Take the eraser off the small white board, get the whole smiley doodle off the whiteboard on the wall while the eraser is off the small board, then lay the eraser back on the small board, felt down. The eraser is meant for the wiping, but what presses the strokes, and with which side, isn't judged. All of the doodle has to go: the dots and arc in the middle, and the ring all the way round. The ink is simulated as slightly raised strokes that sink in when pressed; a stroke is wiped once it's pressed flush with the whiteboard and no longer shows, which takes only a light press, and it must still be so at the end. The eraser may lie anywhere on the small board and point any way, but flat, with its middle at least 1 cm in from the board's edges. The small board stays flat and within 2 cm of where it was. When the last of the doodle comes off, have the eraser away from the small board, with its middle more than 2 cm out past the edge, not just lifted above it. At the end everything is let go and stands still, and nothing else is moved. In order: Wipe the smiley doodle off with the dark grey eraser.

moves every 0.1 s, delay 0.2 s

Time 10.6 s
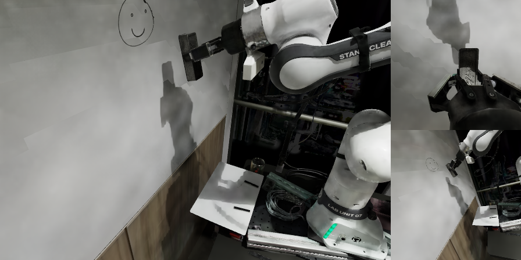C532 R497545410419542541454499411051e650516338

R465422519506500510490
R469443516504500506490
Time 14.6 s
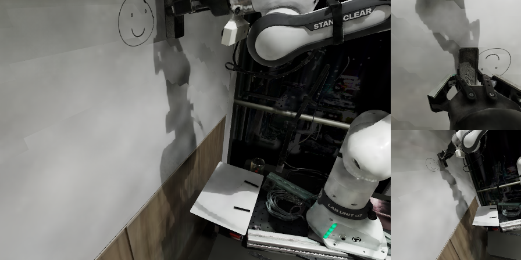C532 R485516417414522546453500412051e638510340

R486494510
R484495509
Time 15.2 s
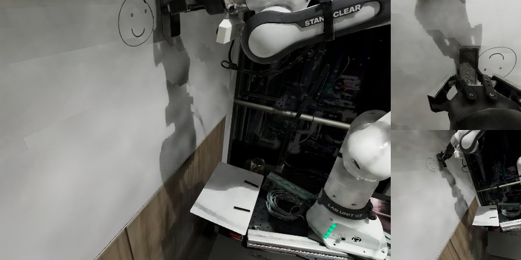C532 R482515419414522545453500411051e635508343

R485495509
R484495509
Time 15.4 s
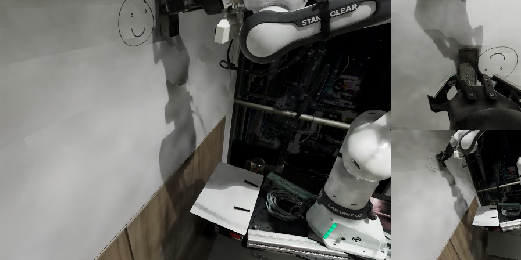C532 R481515420413522545454500411051e634508344

R483495509
R484496509
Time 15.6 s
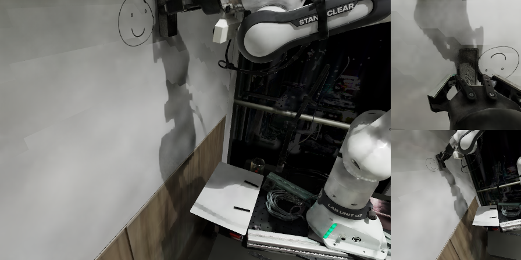C532 R480515420413522545454500411051e633508344

R486496507
R488496506
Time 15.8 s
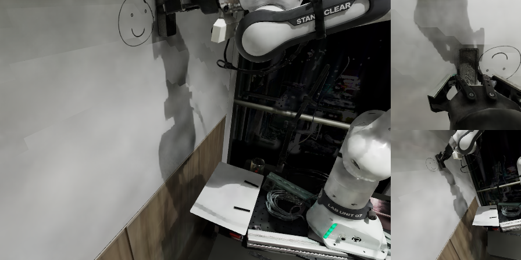C532 R479515421413522545454500411051e632507345

R500500500
hold
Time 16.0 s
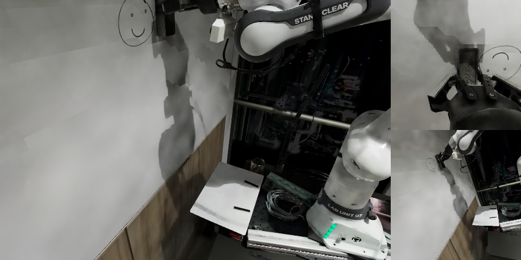C532 R479515421413522545454500411051e632507345

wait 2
R495500492
R489500484
R483500476
R479500472
R476498470
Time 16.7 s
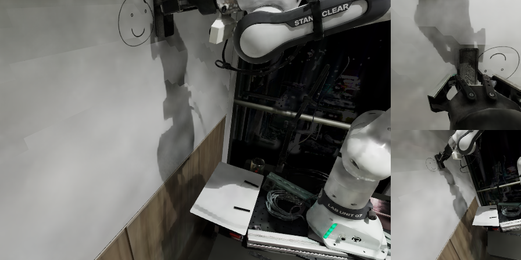C532 R478515420413522545454501411051e631507345

R474496469497501502490
R472494466496501502490
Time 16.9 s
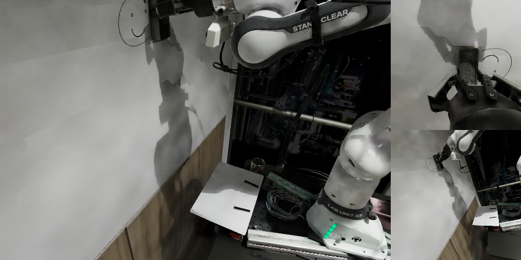C532 R475517414413522544455503411051e629508341

R471494463496501502490
R469494462496501501490
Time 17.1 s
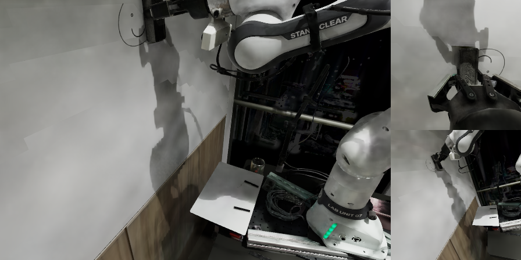C532 R472517409413521544455504411051e627508337

R469495461495502501490
R469495461495502501490
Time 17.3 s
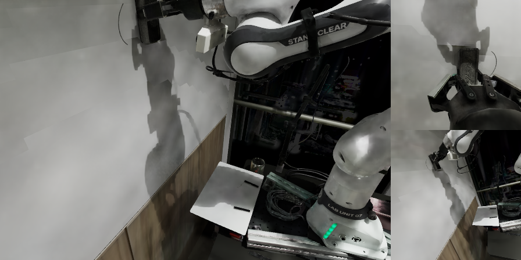C532 R469516403413520544456504410051e625509333

R471494459495502501490
R472495459495502501490
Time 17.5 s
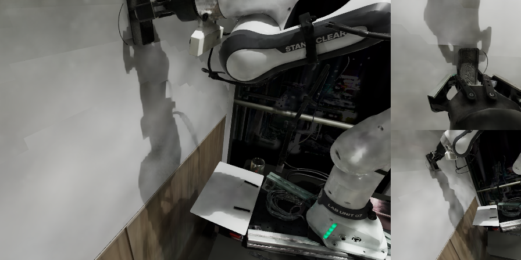C532 R466516397413520544456504410051e623511329

R473497460495502501490
R477510471495502501490
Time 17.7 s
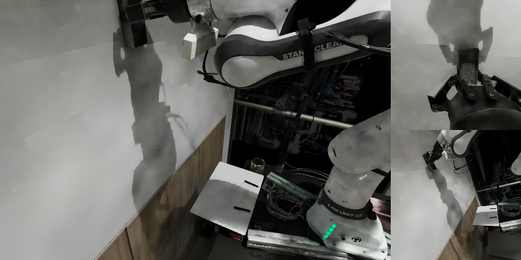C532 R463516392413520544456504410051e621512326

R482522482495503501490
R491528502495503501490
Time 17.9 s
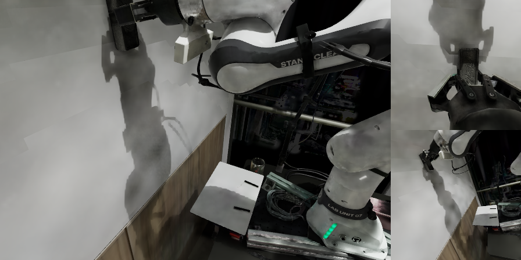C532 R459517383412520543457504410051e619514322

R500530516495502501490
R510524529495502501490
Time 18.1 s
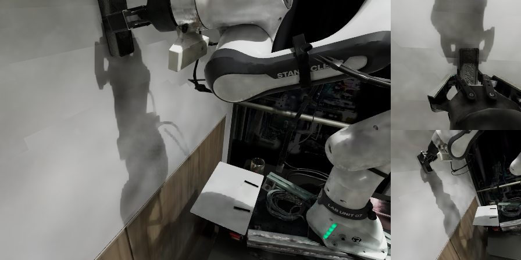C532 R457520380412520544456504410051e617516319

R516517540494502501490
R519508545495501501490
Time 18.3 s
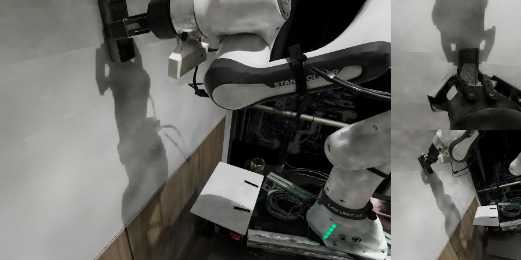C532 R457524381413520544456504411051e616516318

R520504546496500501490
R518503545496499500490
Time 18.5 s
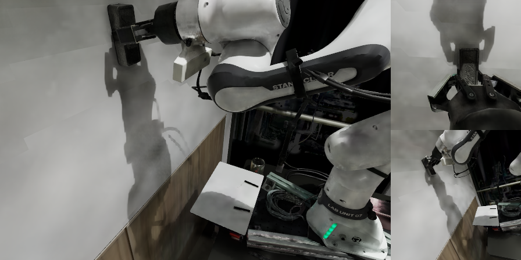C532 R460526387413520546454503411051e617516319

R516504543497498500490
R515504542497498500490
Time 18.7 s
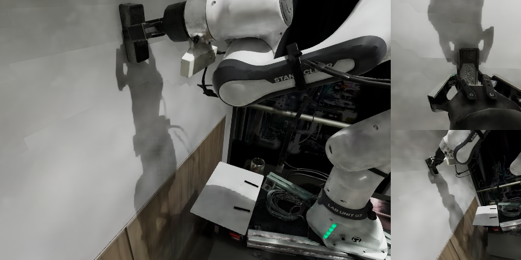C532 R463526392414520547453502412051e618514322

R515504542497498500490
R513505541498498500490
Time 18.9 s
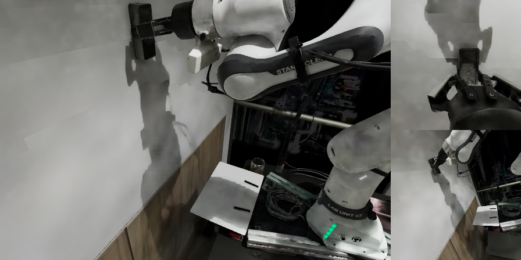C532 R467526401414520546453502412051e620511327

R510504536
R508504530
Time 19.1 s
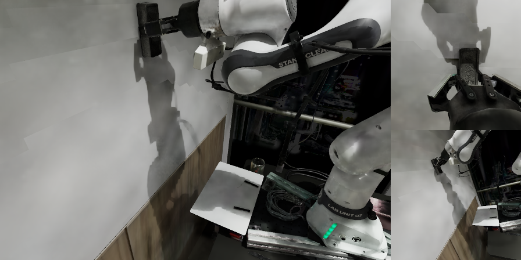C532 R470526407414520546453501412051e622510332

R505504520
R503503518
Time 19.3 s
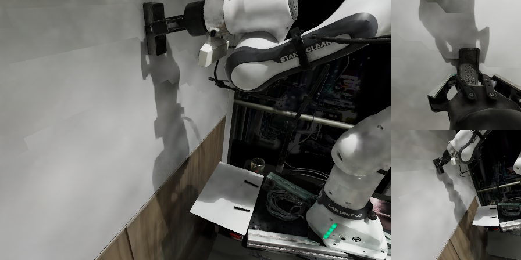C532 R472526411413520546453501412051e623508336

R501503516
R500502515
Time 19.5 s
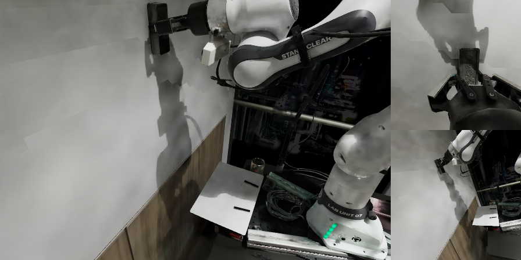C532 R474526414413520546454501411051e624507339

R499502515
R498503515
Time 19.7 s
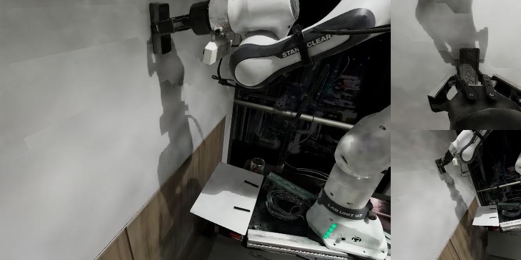C532 R475526417413521545454501411051e625507341

R498502515
R498503515
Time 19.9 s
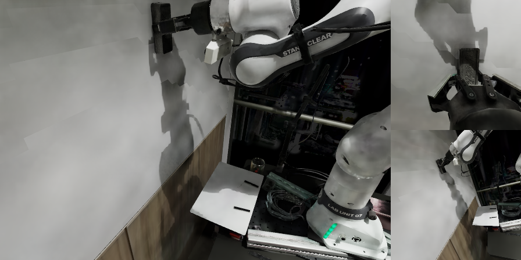C532 R476526418413521545454501411051e625507342

R498502516
R496502513
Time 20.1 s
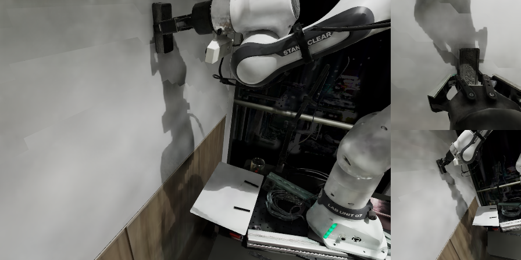C532 R476527419413521545454501411051e626506343

R497502510
R496502509
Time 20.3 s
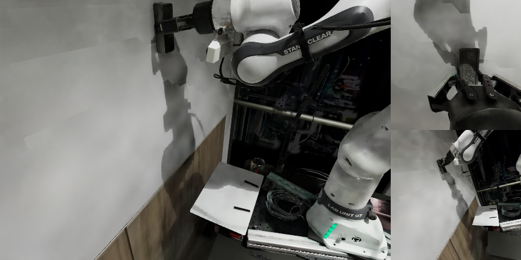C532 R477527420413521545454501411051e626506344

R496502508
R500500500500500500490
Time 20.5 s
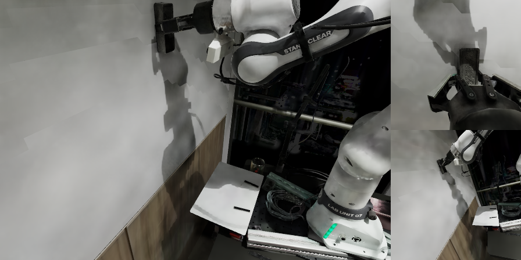C532 R477527421413521545454501411051e626506344

hold
hold
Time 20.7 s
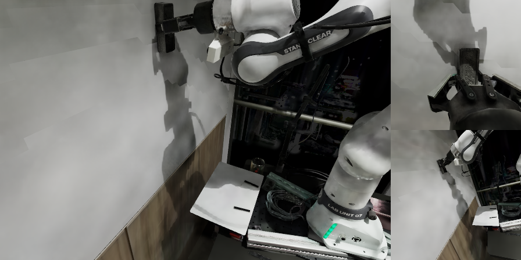C532 R477527421413521545454501411051e627506344

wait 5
R512507494
R523514487
R525515486
R531520484498500498490
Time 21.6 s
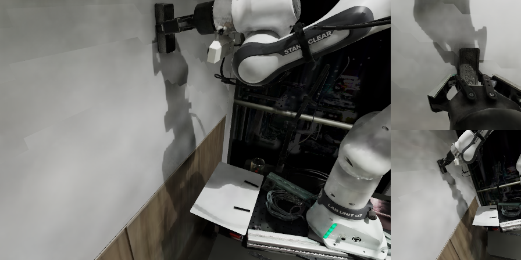C532 R478527421413521545454501411051e627506344

R534525483497500497490
R536530482496500496490
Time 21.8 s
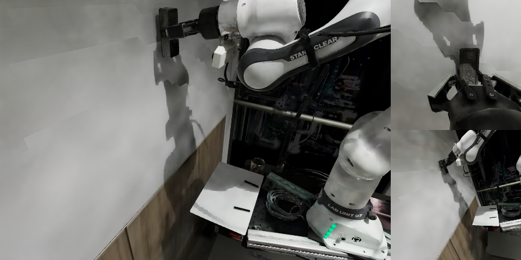C532 R480529419413521545454501411051e629507343

R528523486497500496490
R527527486496501493490
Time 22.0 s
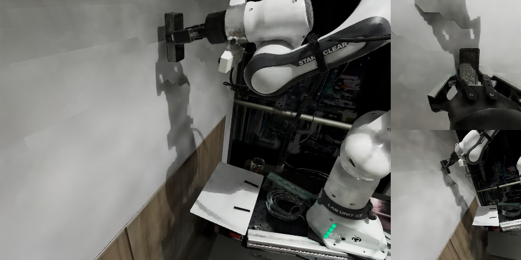C532 R485533417413522544455501411051e634509341

R528530486495501490490
R530535485493500488490
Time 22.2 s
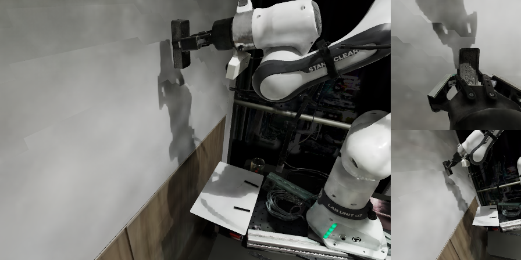C532 R490537415413524544455501411051e638510339

R525527487494500490490
R526529487493500488490
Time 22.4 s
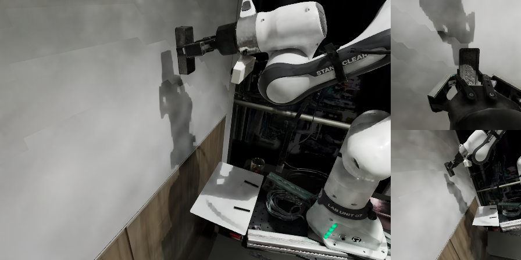C532 R492541414415527544454501411051e641511338

R526533486492500485490
R525533487492499485490
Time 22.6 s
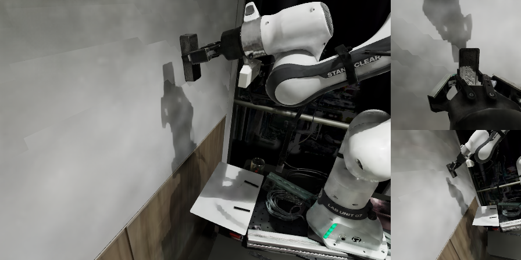C532 R496547412417535543454500411051e647514338

R526535486491499484490
R527538486491499482490
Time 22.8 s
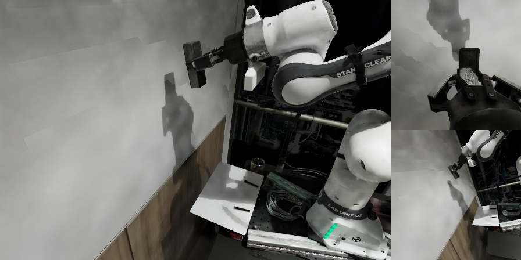C532 R500552410420542542454501411051e651516338

R524533488492499484490
R524534488491499484490
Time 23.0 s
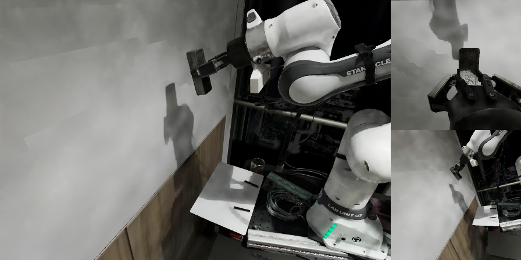C532 R502556409422548540454501411051e655518338

R524537488490499483490
R521533490491499484490
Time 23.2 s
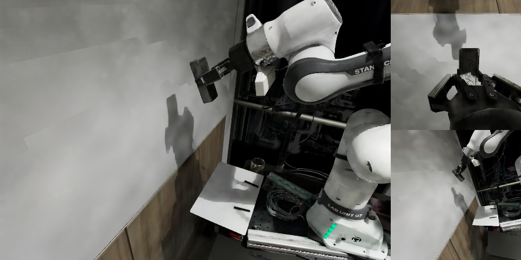C532 R507563407428558538454501411051e659520339

R520534489490499484490
R521537488489499483490
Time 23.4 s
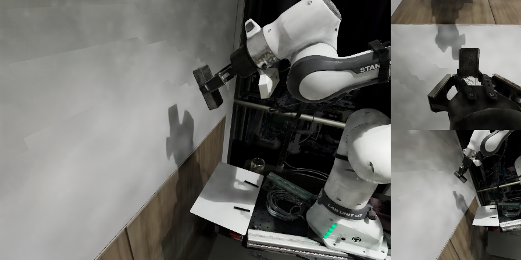C532 R510568405433566535455502411051e661521340

R518532489490499484490
R518533489489499484490
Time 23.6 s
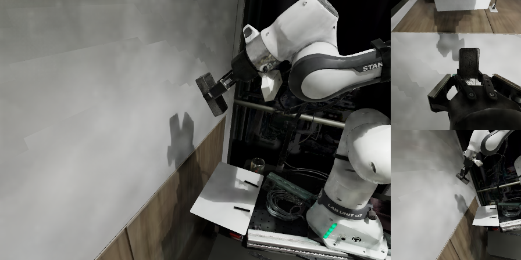C532 R512572405437570533455502411051e662521341

R518535489489500483490
R514531491489500484490
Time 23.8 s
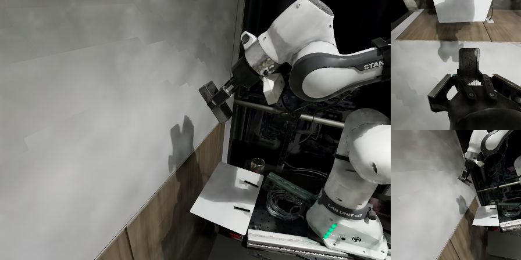C532 R516580403445578529455502411051e662521342

R513533491489500483490
R513536491488499482490
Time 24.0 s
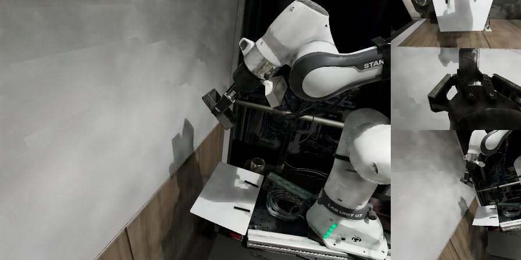C532 R520585401452584526455502411051e662521343

R510531492489499483490
R510533492488499482490
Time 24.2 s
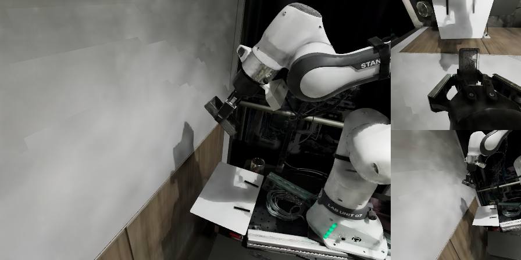C532 R523591400459588523455502411051e660520344

R511535492488500481490
R509531493489500483490
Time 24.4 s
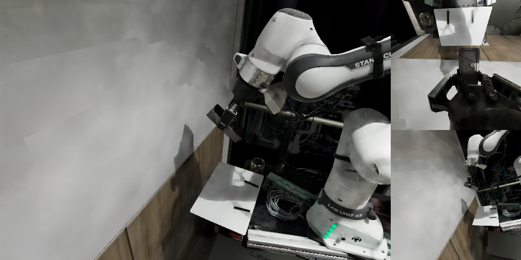C532 R525596399464591520456502410051e659518345

R509534493489500482490
R509536493488500481490
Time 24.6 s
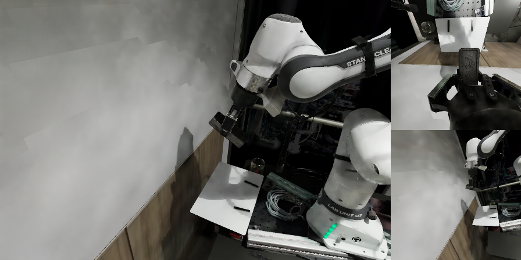C532 R528603398474595515456502410051e655515348

R507532494489500483490
R507534494489501483490
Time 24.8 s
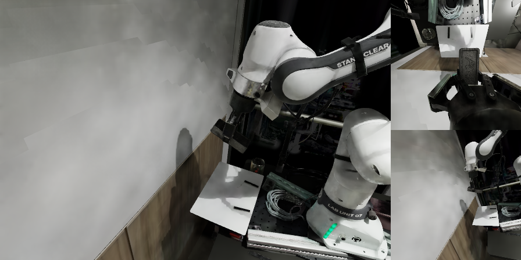C532 R530608397482598511457502410051e650513350

R507536494489501483490
R508538494489501482490
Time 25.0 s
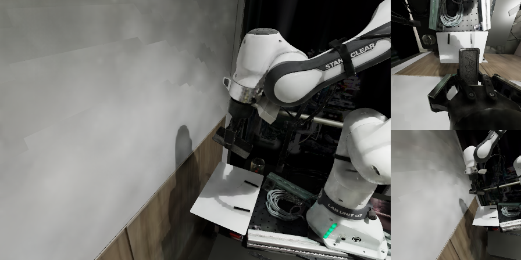C532 R532614396490599507457502410051e645510352

R508541494490501484490
R507543495491501485490
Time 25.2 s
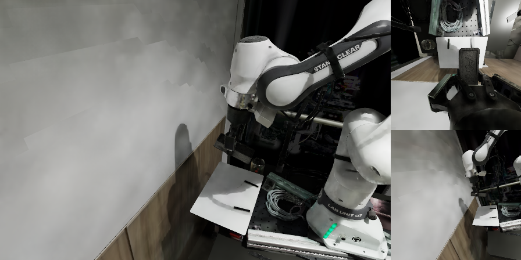C532 R534620395497600503457501410051e640508354

R507545495491501487490
R502533497493501490490
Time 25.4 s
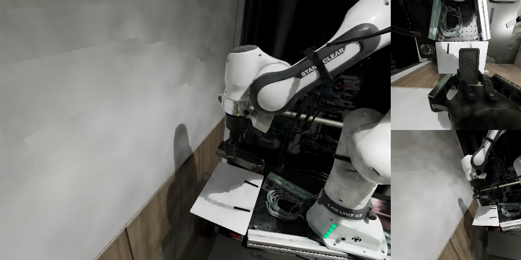C532 R536626394505600499457501410051e633506357

R499534498495501493490
R498537499497501496490
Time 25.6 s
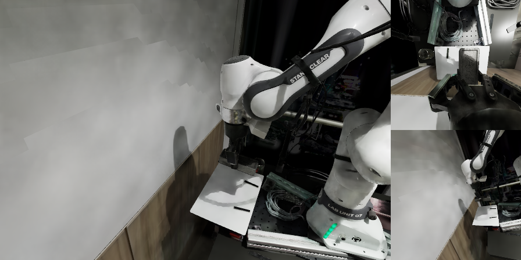C532 R539633392512599495457501409051e627504359

R499543498497501497490
R500536498498501497490
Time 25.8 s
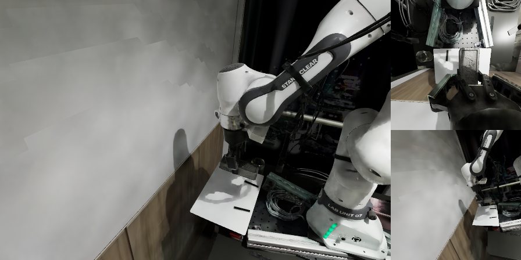C532 R540638392515599494458501409051e621504362

R501538498498501498490
R500537498
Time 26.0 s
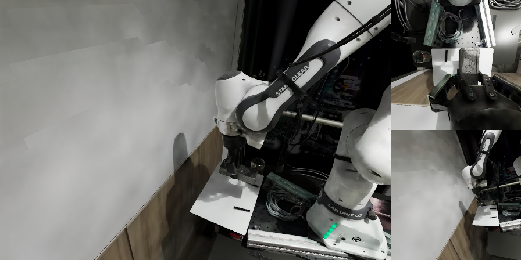C532 R540644392516598493458501409051e616503364

R501537498
R501534498
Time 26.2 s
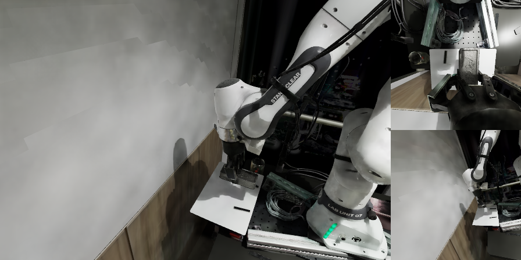C532 R540649391517598492458500409051e611503366

R500523499
R499519500
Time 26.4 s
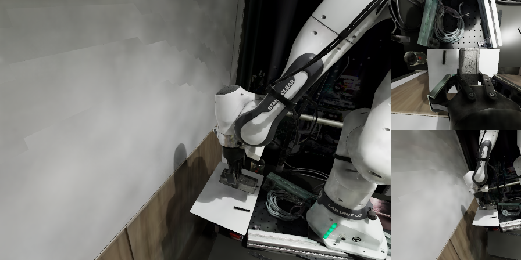C532 R541654391517598492458500409051e607504367

R498516501
R497515501
